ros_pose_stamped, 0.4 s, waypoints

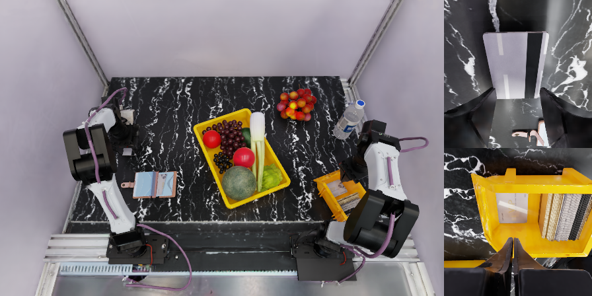R 202 -393 111, 8 -22 -97, -93 -37 1, 0. L 366 399 23, 18 -1 -98, 0 -100 1, 53. Camera -172 14 963, 50 1 -86, 0 -100 -1
right_pose: {position: {x: 0.2018, y: -0.3930, z: 0.1110}, orientation: {x: 0.823, y: -0.555, z: 0.094, w: 0.070}}
right_gripper: {position: 0.0000}
left_pose: {position: {x: 0.3663, y: 0.3987, z: 0.0233}, orientation: {x: 0.996, y: -0.001, z: 0.088, w: 0.006}}
left_gripper: {position: 0.0533}

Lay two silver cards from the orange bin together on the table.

right_pose: {position: {x: 0.2179, y: -0.3902, z: 0.0609}, orientation: {x: 0.814, y: -0.560, z: 0.156, w: -0.016}}
left_pose: {position: {x: 0.3657, y: 0.3986, z: 0.0157}, orientation: {x: 0.997, y: -0.001, z: 0.075, w: 0.012}}
left_gripper: {position: 0.0489}
